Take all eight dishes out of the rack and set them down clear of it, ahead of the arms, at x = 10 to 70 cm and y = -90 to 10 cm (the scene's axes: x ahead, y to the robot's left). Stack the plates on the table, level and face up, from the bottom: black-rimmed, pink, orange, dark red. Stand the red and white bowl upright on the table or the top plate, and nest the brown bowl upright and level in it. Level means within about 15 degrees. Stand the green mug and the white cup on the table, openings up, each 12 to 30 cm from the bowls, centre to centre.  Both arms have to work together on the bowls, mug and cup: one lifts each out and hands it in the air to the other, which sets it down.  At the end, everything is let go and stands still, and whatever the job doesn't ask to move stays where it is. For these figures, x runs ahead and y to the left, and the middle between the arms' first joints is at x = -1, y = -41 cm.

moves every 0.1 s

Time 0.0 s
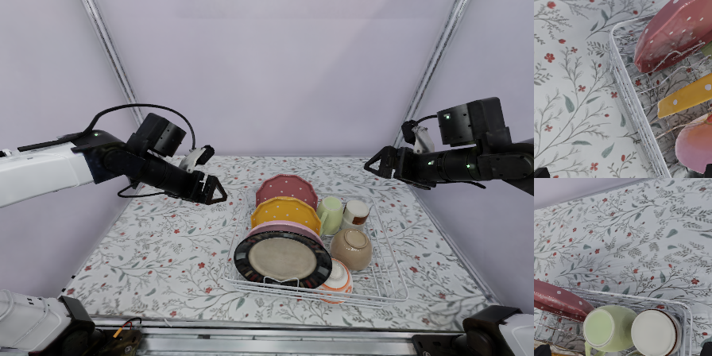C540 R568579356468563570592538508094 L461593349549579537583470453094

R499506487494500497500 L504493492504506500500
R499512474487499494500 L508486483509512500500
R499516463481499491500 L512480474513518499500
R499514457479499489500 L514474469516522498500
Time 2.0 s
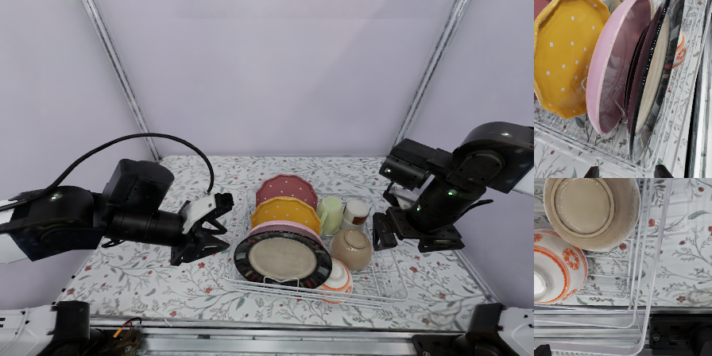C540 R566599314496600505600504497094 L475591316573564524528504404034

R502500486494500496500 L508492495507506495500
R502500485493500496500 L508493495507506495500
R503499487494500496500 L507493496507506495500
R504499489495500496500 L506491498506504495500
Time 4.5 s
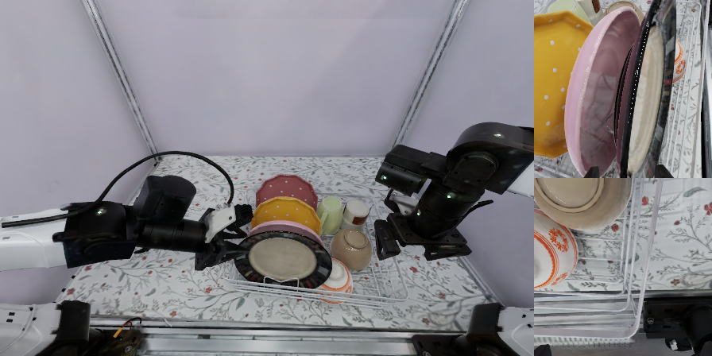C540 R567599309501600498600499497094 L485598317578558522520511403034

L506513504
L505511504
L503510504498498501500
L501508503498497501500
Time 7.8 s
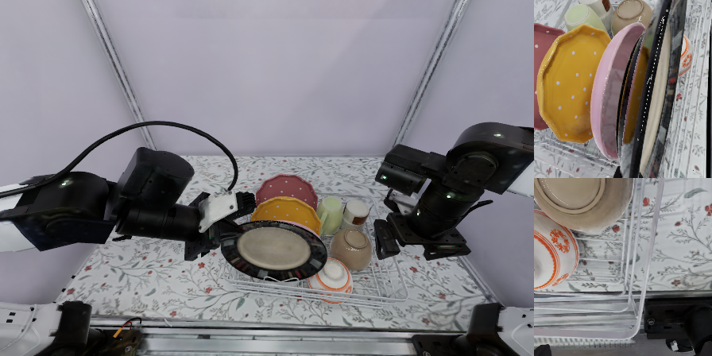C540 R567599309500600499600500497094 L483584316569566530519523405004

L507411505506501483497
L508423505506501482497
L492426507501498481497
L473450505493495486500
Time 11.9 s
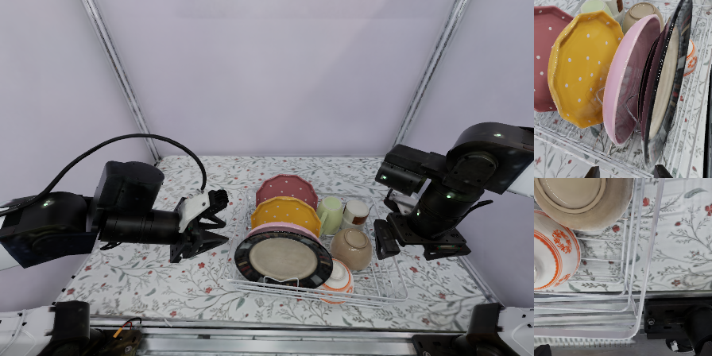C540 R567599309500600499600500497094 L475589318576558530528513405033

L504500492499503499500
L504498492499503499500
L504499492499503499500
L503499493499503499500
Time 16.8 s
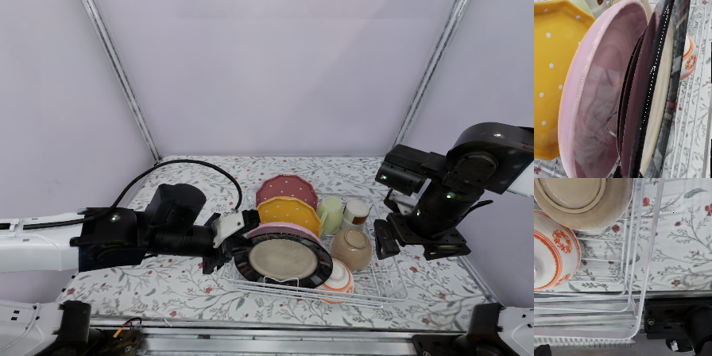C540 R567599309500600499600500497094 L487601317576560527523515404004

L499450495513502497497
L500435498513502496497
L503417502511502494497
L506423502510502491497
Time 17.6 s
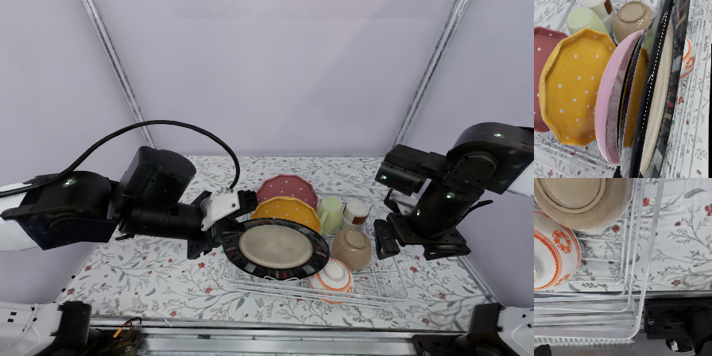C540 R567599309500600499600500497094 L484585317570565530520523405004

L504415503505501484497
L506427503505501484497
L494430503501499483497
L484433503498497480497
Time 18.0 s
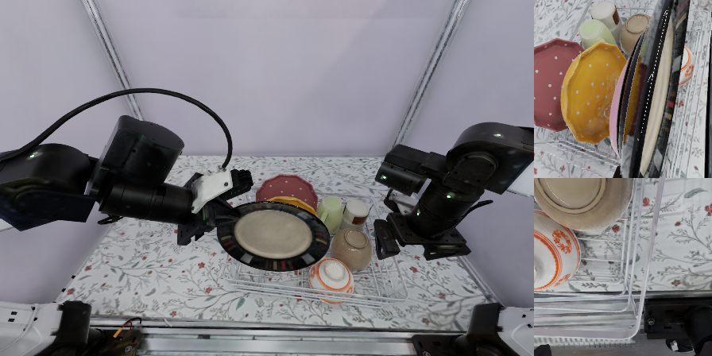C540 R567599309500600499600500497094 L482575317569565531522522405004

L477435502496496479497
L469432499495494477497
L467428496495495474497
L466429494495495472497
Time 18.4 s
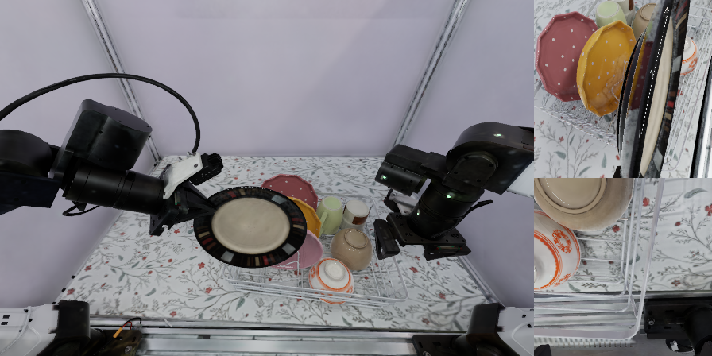C540 R567599309500600499600500497094 L471572319567567531532512406004

L478436494498498475497
L479442493497498476497
L478446493496499477497
L471447494494498476497
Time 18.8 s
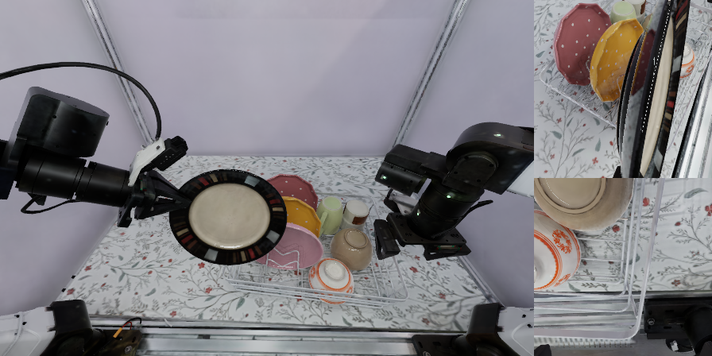C540 R567599309500600499600500497094 L458568321570564532544497410004

L478447494499499478497
L480448492501501478497
L480451491500503478497
L474455492497504477497
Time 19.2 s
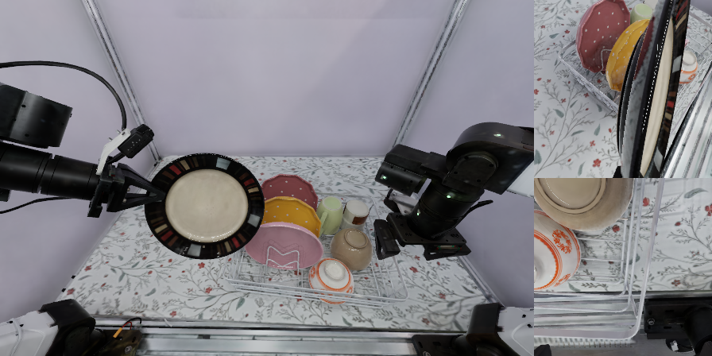C540 R567599309500600499600500497094 L446565323571562535556481419004

L482456493503505481497
L487461492504508482497
L491468492503511482497
L485472495499509479497
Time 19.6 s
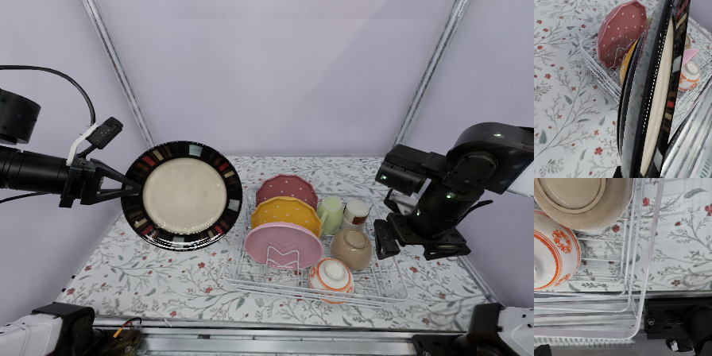C540 R567599309500600499600500497094 L434564326572559537562470427004

L480477505499505480497
L484483508499505480497
L490485508499506479497
L495487511500504477497
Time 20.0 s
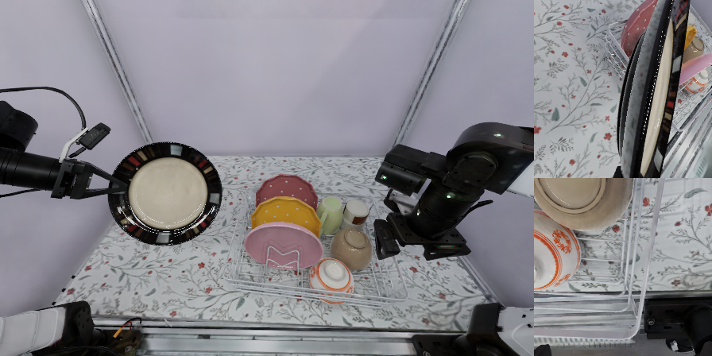C540 R567599309500600499600500497094 L422570333571561535566458438004

L499487515501502476497
L502490519500500475497
L504496524498498474497
L505499529497496475497
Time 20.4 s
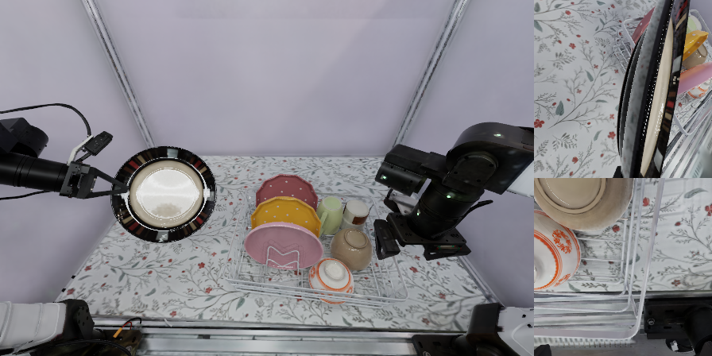C540 R567599309500600499600500497094 L418576338574560532566449445004

L505499532497494475497
L509488524500495476497
L511489525500494476497
L512490527499494475497
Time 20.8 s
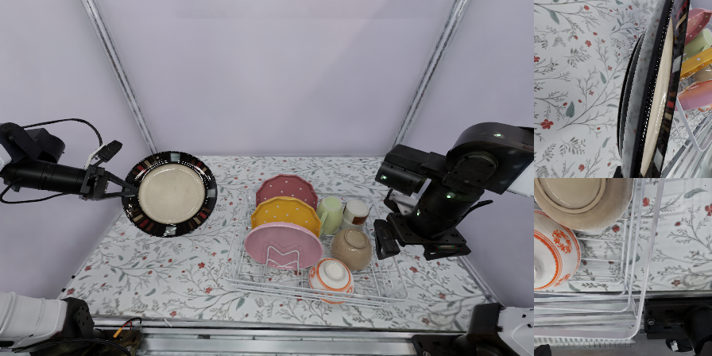C540 R567599309500600499600500497094 L415585346574559533567441455004

L513496532496493474497
L513490526498495475497
L515491527498495476497
L517491527499495476497
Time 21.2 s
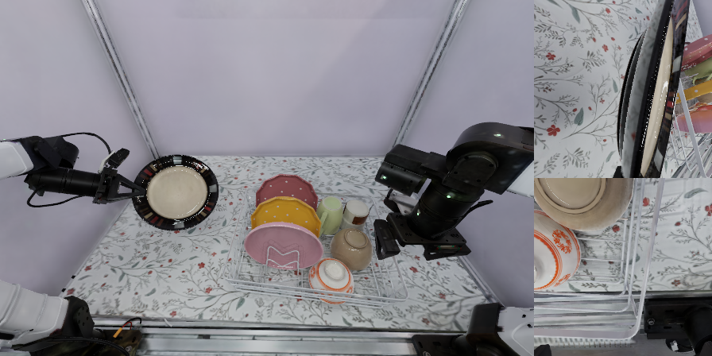C540 R567599309500600499600500497094 L413594354573558535568433470004

L519496531497495475497
L518491524499497477497
L518491526499497477497
L518490528500497477497
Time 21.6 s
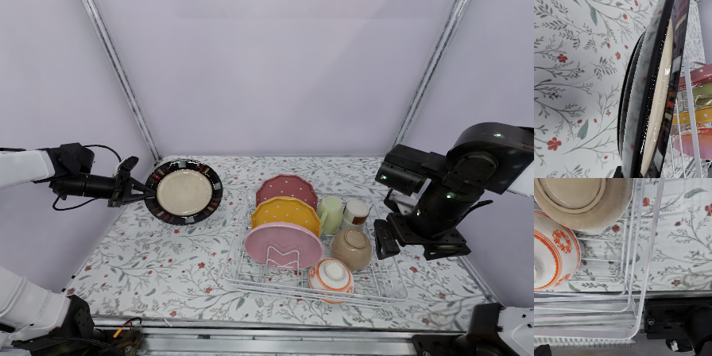C540 R567599309500600499600500497094 L414603362574557537565425485004

L520495533499496477497
L519491525501499478497
L520491525500498478497
L519490527501498479497
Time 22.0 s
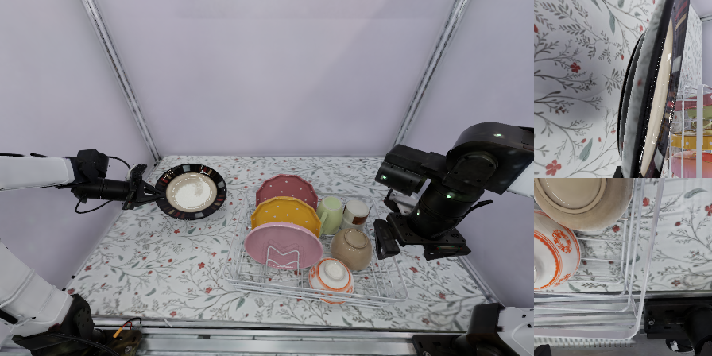C540 R567599309500600499600500497094 L415612369574555539560420500004

L520495533500497478497
L519490525502500480497
L520492525501499481497
L520492526501499481497
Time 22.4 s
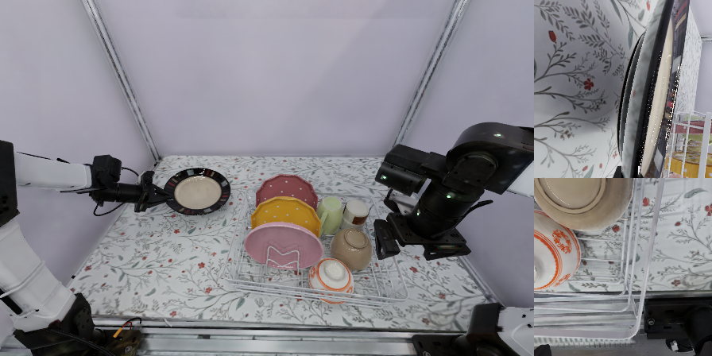C540 R567599309500600499600500497094 L417620375574554540554417512004

L521497531500498481497
L518492524502500483497
L517495523503500484497
L515493524505500485497
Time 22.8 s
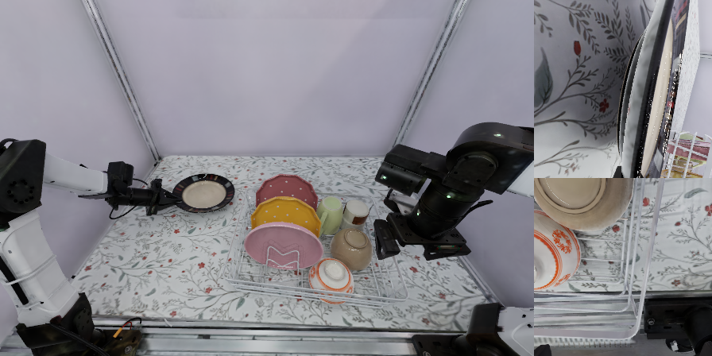C540 R567599309500600499600500497094 L420629381575552540545415526004

L515492523507501487497
L514497517507503488497
L513494513509504490497
L511494510509505491497
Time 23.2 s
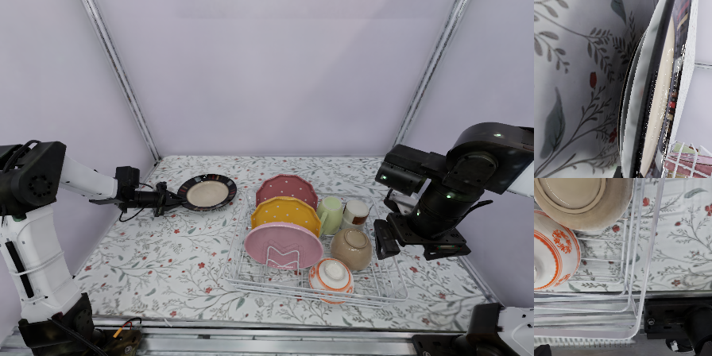C540 R567599309500600499600500497094 L421635386576548543539412528004

L510497506507505492497
L509498502506505493497
L509499500505505494497
L508500498503504495497
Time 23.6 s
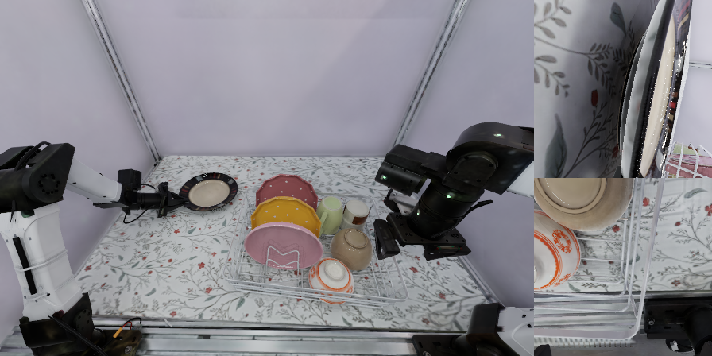C540 R567599309500600499600500497094 L422637388578544545537410524004

L507502497502504495497
L507501497502504496497
L507503496501504496497
L506505496501504497497
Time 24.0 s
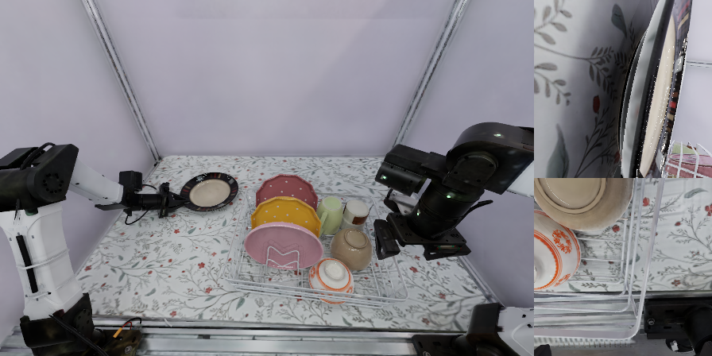C540 R567599309500600499600500497094 L422638388579542545536409522004

L506506495500503497497
L505505495500503497497
L505504494499503498497
L505503494499503498497
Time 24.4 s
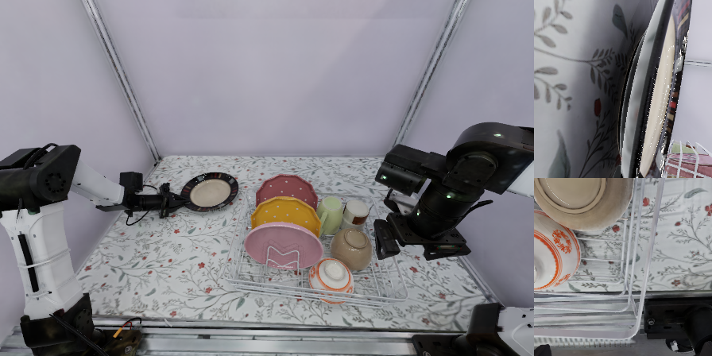C540 R567599309500600499600500497094 L422638389579541545535409522004

L505503494499503498497
L505503494499503498497
L505503494499503498497
L504503494499503498497
L504503494499503499497
L504503494
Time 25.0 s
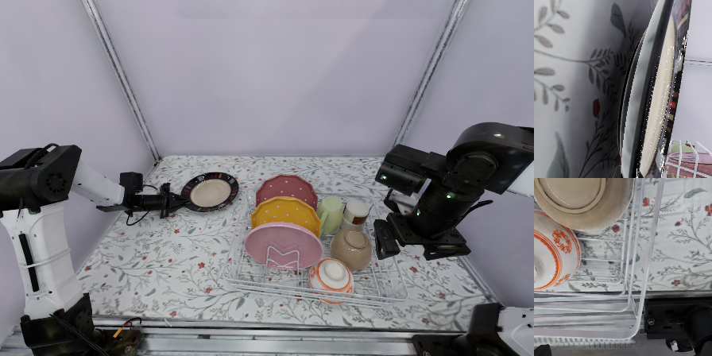C540 R567599309500600499600500497094 L423638389580540545535409521004

L504503494
L503503495
L503503495
L502503496
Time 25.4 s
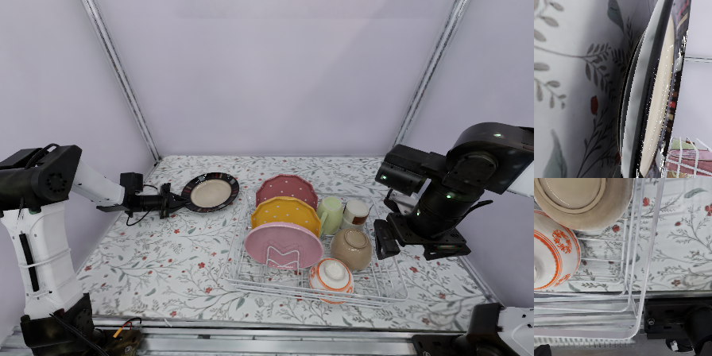C540 R567599309500600499600500497094 L423638388581540544535408519004

L502503497
L501503497
L501503498
L501503499
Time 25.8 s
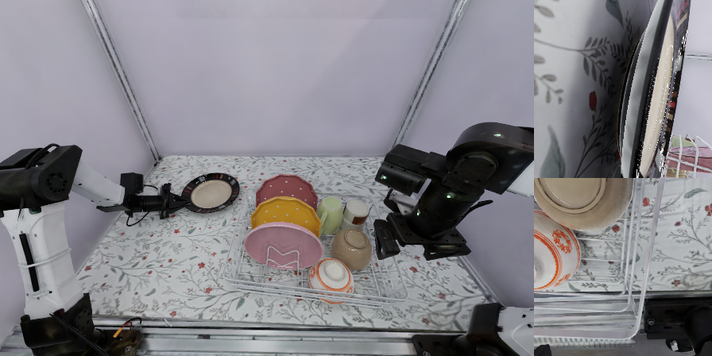C540 R567599309500600499600500497094 L423638387581539543534408519004

L500502499
L500502499
L500502499498499500515
L500502500498499500515
L500502500498499500513
L498500503
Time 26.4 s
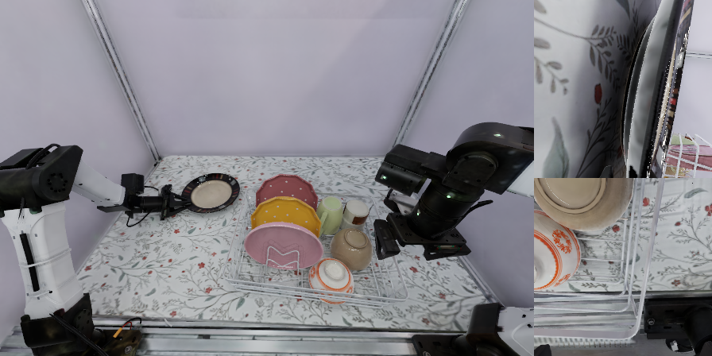C540 R567599309500600499600500497094 L424639387582540542534408521018

L498500503
L498500503
L486494496
L475487489500498501500
L470484487
L467476480504499504500
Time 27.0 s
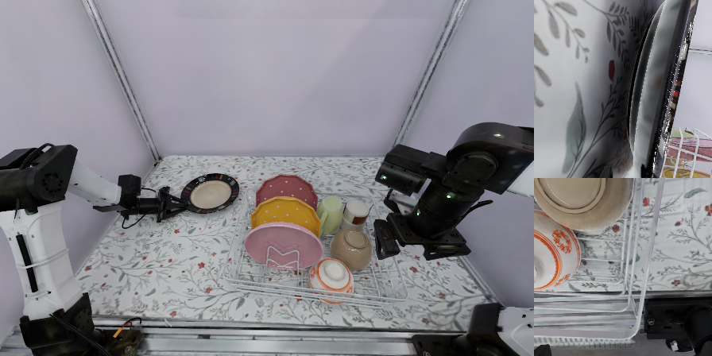C540 R567599309500600499600500497094 L421639383583541539534409523018

L467469476509500507500
L480462471516503512500
L491458470522504516500
L504458472526506519500
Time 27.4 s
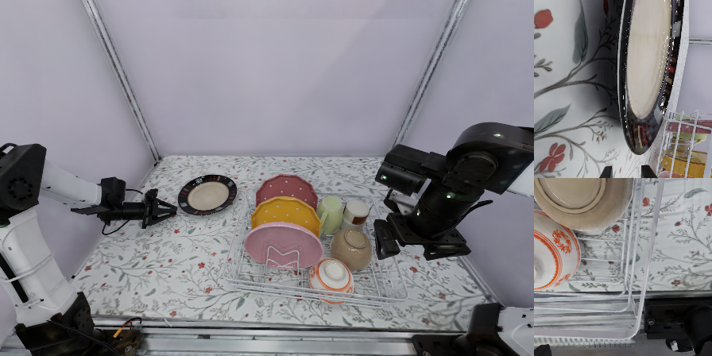C540 R567599309500600499600500497094 L417632371581544539540410517018

L508460476529506522500
L505470490524504518500
L506472491524504518500
L506473491524503519500
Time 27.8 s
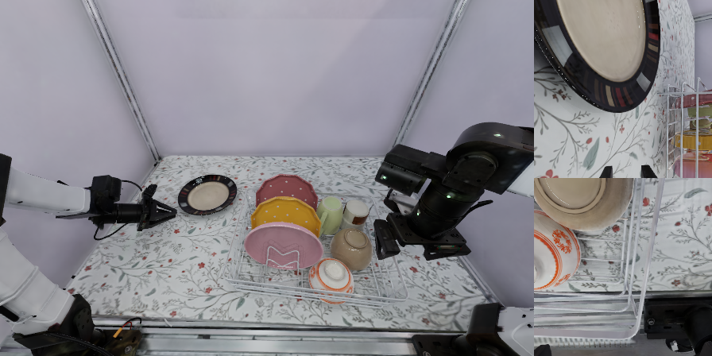C540 R567599309500600499600500497094 L423626361578549540553415499018

L503477494521501516500
L507470494524502517500
L508470494525502518500
L505477496521501515500
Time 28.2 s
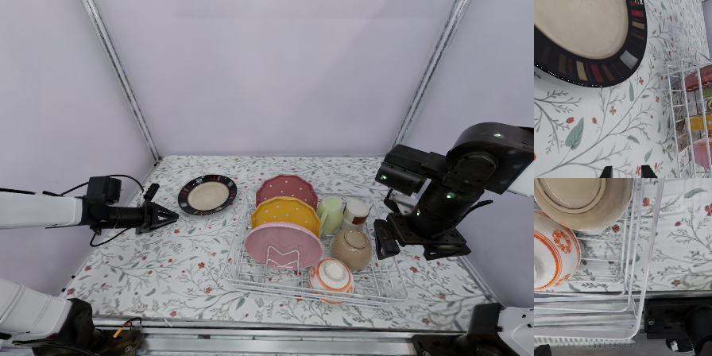C540 R567599309500600499600500497094 L428621354574553541563424483018

L509473494524502516522
L510472495524501517522
L506478497520499514514
L511473495523500515500
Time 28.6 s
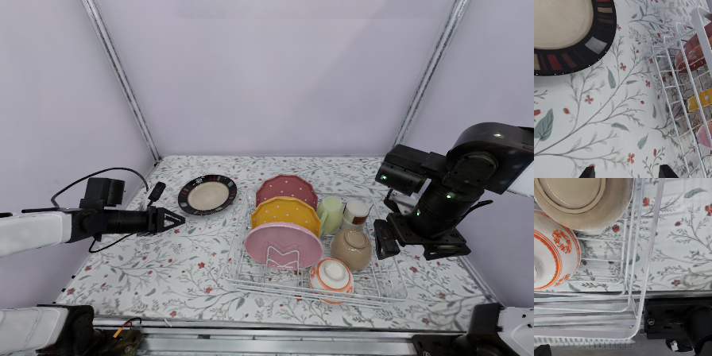C540 R567599309500600499600500497094 L435617347571555543570436467039

L510473495524499515500
L506479498520498513500
L510474496522499513500
L511473498523498514500
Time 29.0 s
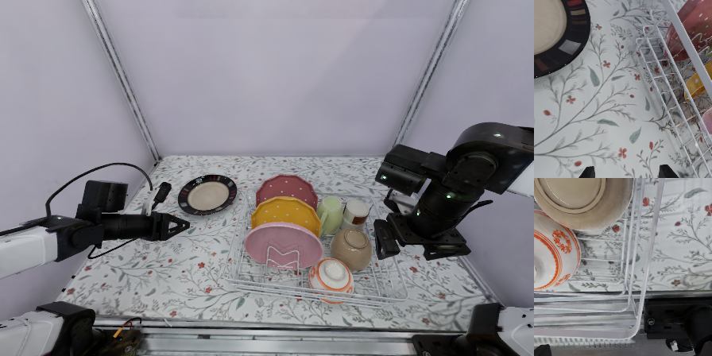C540 R567599309500600499600500497094 L440614342568557546573448456039

L507477500520497512500
L512472498522498512500
L511472499524496513500
L507475504521494510500
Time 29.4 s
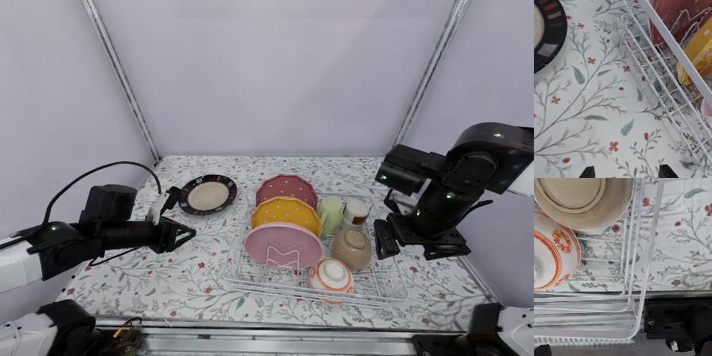C540 R567599309500600499600500497094 L448612334563561548575468442039

L513469501523496510500
L513465505525494510500
L509466509523493507500
L518458506525496506500
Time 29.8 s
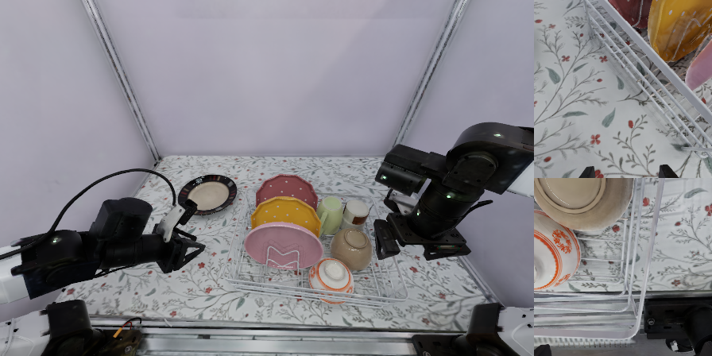C540 R567599309500600499600500497094 L454612326559564549572485433039

L519452511528494505500
L517451513525493502500
L524451509525496502500
L524452510526494503500
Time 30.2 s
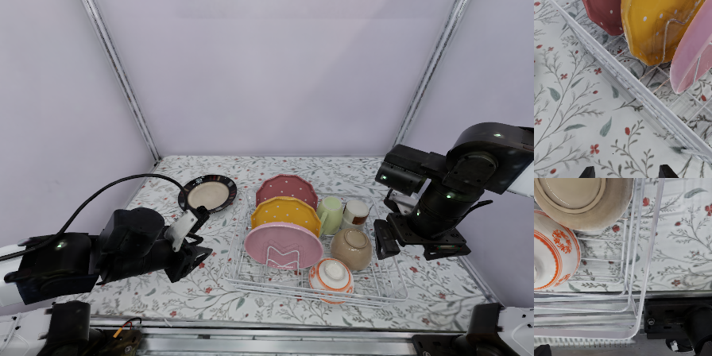C540 R567599309500600499600500497094 L460609323553563556568507427039

L520453512523493500500
L527450507524496500500
L528451508525495500500
L523450511522494496500
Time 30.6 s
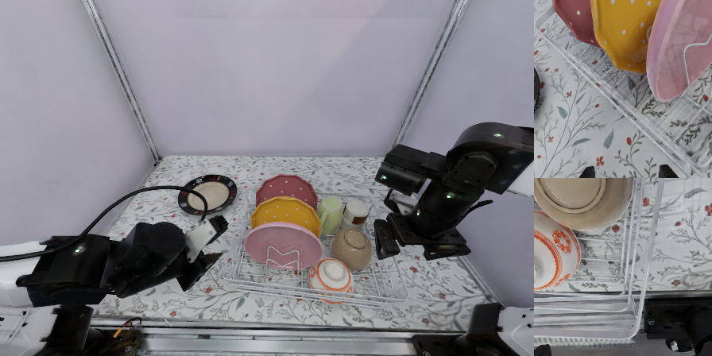C540 R567599309500600499600500497094 L466608320548562562562525426039

L530451507522496497500
L527452510522495496500
L529451511521495495500
L529453508519497494500
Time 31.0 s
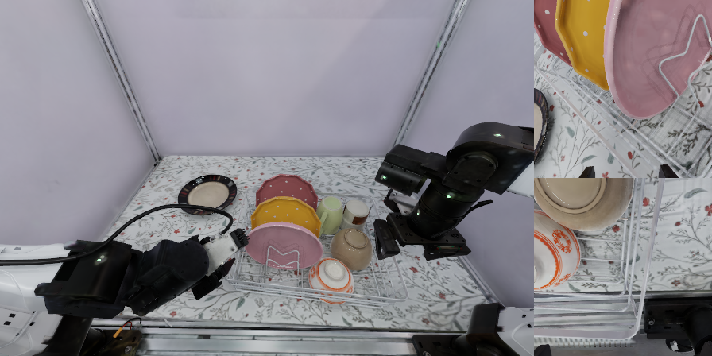C540 R567599309500600499600500497094 L475605317546558567551545427039

L525453511517496492500
L524453512516495490500
L523455511514495489500
L520457511513495488500
